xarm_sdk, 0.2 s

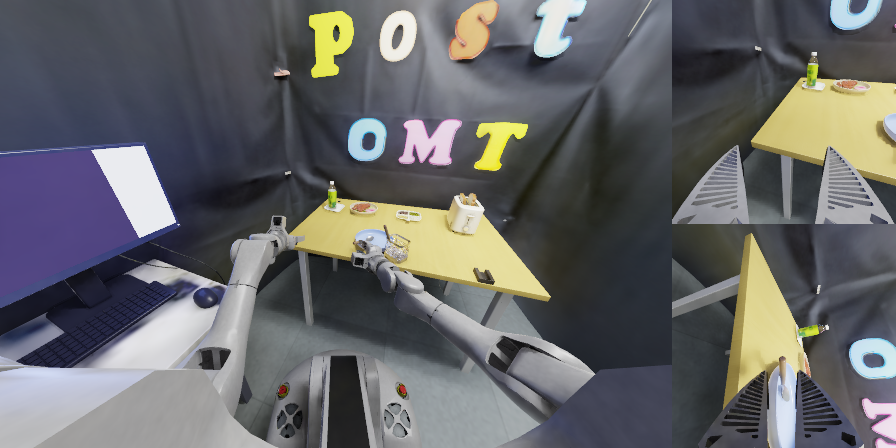R 528 -91 70, 94 21 -25, 29 -17 94, 41. L 514 234 131, 90 1 -44, 0 -100 -2, 119. Base. Camera -242 24 588, 89 0 -46, 0 -100 0
right.set_servo_cartesian([527.6, -90.7, 70.1, 104.9, -12.9, 99.2])
right.set_gripper_position(291)
left.set_servo_cartesian([513.9, 234.4, 131.3, -177.0, -63.9, -2.9])
left.set_gripper_position(840)
base.move(0.0, 0.0, 0.0)

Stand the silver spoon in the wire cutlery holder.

right.set_servo_cartesian([528.2, -89.5, 71.5, 104.8, -12.8, 99.4])
right.set_gripper_position(301)
base.move(-0.2, -0.1, 0.0)
